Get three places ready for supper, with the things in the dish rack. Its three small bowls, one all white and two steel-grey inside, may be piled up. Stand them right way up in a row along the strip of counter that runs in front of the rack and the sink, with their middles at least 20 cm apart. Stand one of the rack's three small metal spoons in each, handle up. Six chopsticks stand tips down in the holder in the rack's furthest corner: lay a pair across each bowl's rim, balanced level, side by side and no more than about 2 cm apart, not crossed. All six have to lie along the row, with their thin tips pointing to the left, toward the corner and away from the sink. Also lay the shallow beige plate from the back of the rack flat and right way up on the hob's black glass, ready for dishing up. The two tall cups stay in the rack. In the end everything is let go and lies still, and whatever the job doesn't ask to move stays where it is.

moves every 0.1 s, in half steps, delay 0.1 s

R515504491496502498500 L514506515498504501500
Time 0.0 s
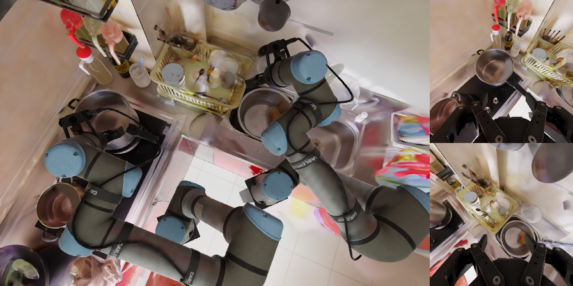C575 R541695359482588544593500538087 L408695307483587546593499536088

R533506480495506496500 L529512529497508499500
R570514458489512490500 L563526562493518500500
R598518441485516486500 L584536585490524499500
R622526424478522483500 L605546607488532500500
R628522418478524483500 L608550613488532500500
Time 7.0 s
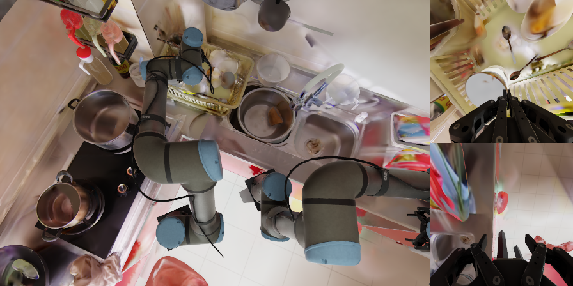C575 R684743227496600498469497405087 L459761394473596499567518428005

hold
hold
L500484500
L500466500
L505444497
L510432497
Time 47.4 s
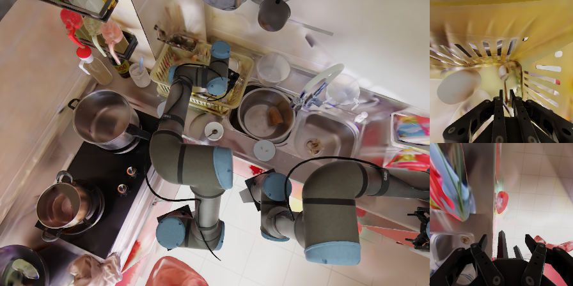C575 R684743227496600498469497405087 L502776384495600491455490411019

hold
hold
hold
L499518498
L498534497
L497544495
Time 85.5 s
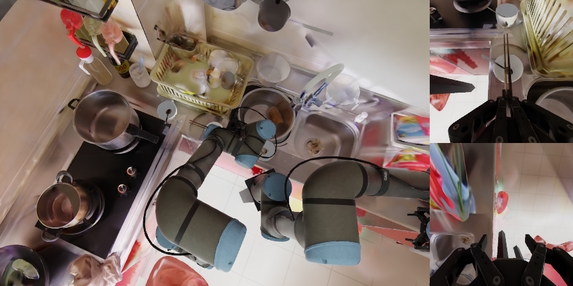C575 R684743227496600498469497405087 L517782329459589518540500592015

hold
hold
hold
hold
L501482502
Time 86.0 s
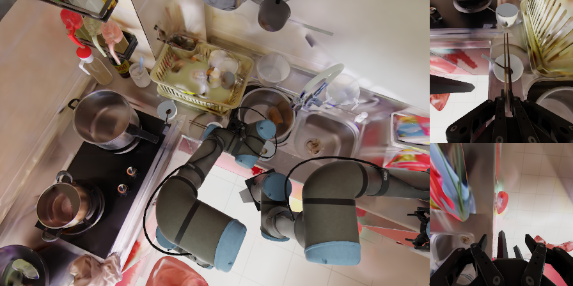C575 R684743227496600498469497405087 L517782329459589518540500592013

L499464503
L490446515503488493500
L479444527507476489500
L458426554517454478500
L443412572525440471500
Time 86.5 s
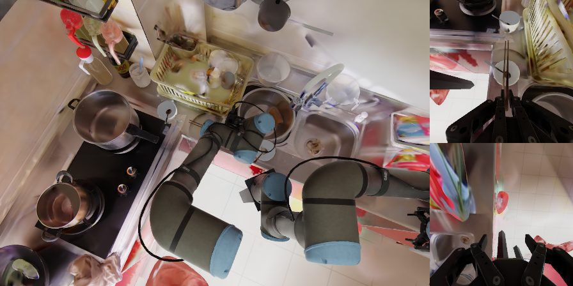C575 R684743227496600498469497405087 L513771334462591517527494596013

L431404586532430464500
L431410586536428462500
L433422583543430462500
L435430579547432462500
L437444570551436465500
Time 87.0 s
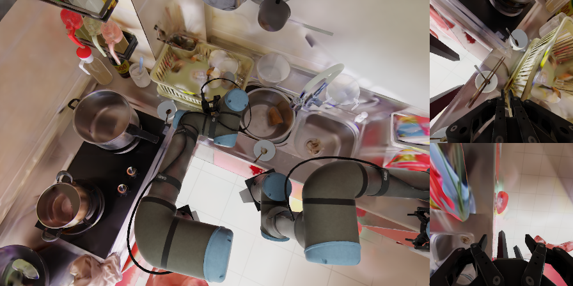C575 R684743227496600498469497405087 L498752353478593529467465588013

L438450568552436466500
L440456564555436467505
L442458563555436467505
L441460561557438466506
L441462561555438467500
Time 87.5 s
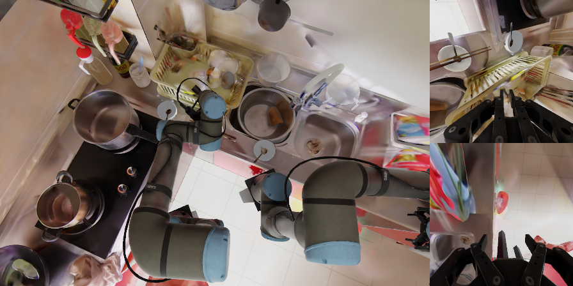C575 R684743227496600498469497405087 L484740369480579557421452539018

L441464561555438467500
L442464563555438467500
L443464567557440466500
L445466571557440466500
L450466579557444463500
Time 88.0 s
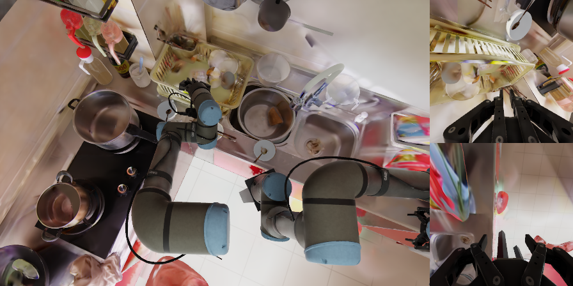C575 R684743227496600498469497405087 L471732384465556575406473477018

L455468583558446460500
L463470590561448458500
L467474592561448458500
L476480592560454459500
L478484588555458460500
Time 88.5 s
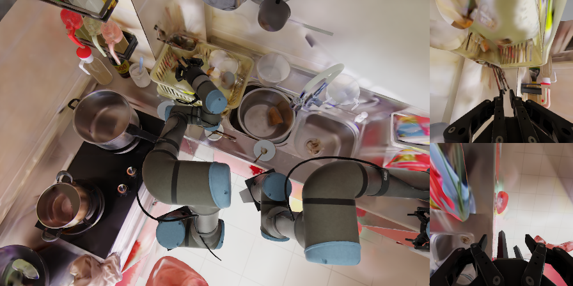C575 R684743227496600498469497405087 L462724404447532578424523439018

L488488566542470470500
L491492547530478480500
L498498520514492492500
L498502508505496497500
hold
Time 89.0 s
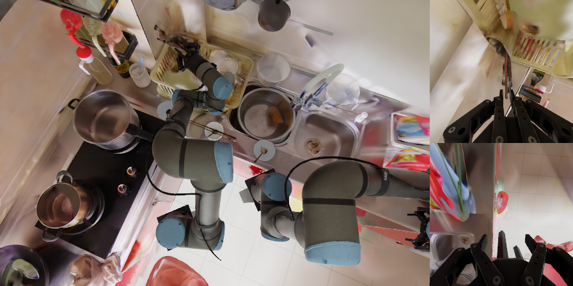C575 R684743227496600498469497405087 L461723414439524576439547436018

hold
hold
hold
L490504511
L478506522497502499500
L473508528
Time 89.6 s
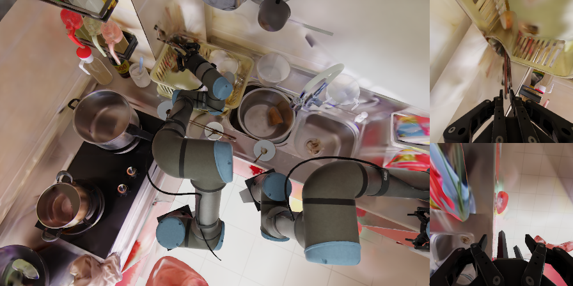C575 R684743227496600498469497405087 L459723415439524576439547436018

L474510527
L478510525
L479510524
L488506514
L495504508
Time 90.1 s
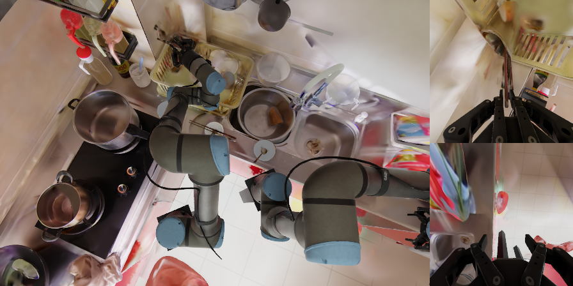C575 R684743227496600498469497405087 L454725421440525576439547436018

L498502501500500500481
L500500500500500500481
L500500500500500500482
L500502500500500500492
L500502500500500500492
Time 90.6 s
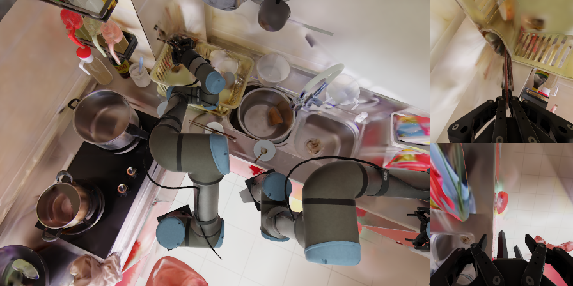C575 R684743227496600498469497405087 L454725421440525576439547436008

L500502500500500500492
L495482491
L491466482
L483420464
L479390450
L475368440
L474372438499502503492
L486400450491512512492
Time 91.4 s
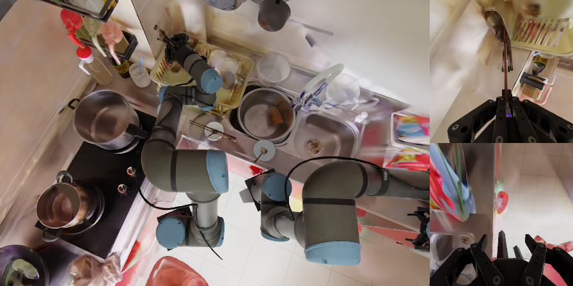C575 R684743227496600498469497405087 L450702410440525576439546436008

L497426460485522521492
L515454467472538535492
L522458466464550545492
L529468459458560554492
L528470453458562554492
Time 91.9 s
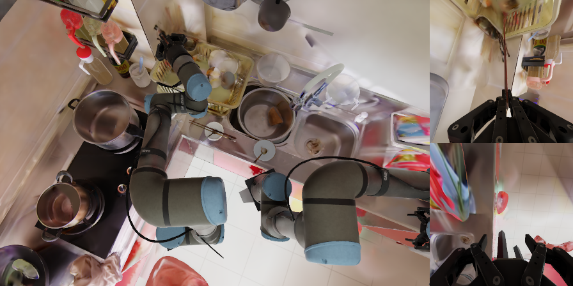C575 R684743227496600498469497405087 L452690402458529586412512453008

L526482442462564553492
L523490434464566552492
L518514414470570546492
L517530401474570542492
L511572395474570542492
